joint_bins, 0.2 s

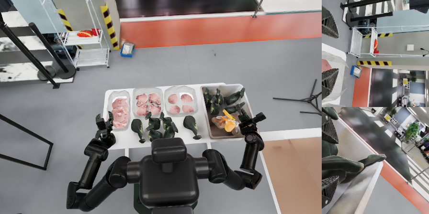R joints 14 -39 -37 -92 -86 32 -8, 495 -620 193, 92 -16 -35, -36 -68 -63, 59. L joints 38 47 30 -142 63 24 39, 455 422 282, 93 25 -27, 26 -97 -1, 57. Camera -132 31 1374, 49 -2 -87, -5 -100 -1

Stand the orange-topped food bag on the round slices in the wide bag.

167 130 107 110 154 122 172 191 128 128 128 128 128 128 128 157
